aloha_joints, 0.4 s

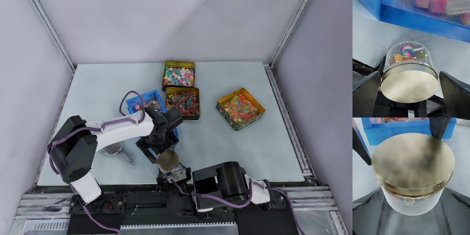R joints 96 128 33 75 78 19, 134 30 25, 96 28 -7, 28 -96 1, 80. L joints -52 99 67 -58 -7 -93, 175 55 74, 9 5 -99, 65 -76 2, 80. Camera -142 16 859, 53 -2 -85, -3 -100 1
[-0.900, 1.730, 1.172, -1.011, -0.115, -1.616, 0.95, 1.670, 2.227, 0.569, 1.306, 1.365, 0.336, 0.95]

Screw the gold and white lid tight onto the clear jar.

[-0.903, 1.725, 1.091, -0.981, -0.116, -1.821, 0.49, 1.671, 2.232, 0.573, 1.300, 1.368, 0.338, 0.47]
